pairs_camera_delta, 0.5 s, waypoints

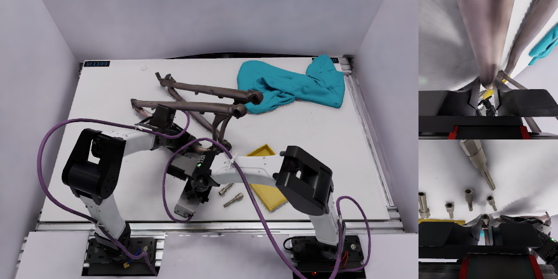R -21 122 987, -10 29 95, -91 -41 3, 17. L -50 27 1057, 45 11 89, 50 -85 -15, 30. Camera 953, -2 -51 -86

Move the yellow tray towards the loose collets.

R: position x=+6 y=-2 z=+4 rotation rx=-0.1 ry=+0.5 rz=+0.0 grip=-17 | L: position x=-1 y=+2 z=+0 rotation rx=-0.9 ry=-0.1 rz=-0.2 grip=-30
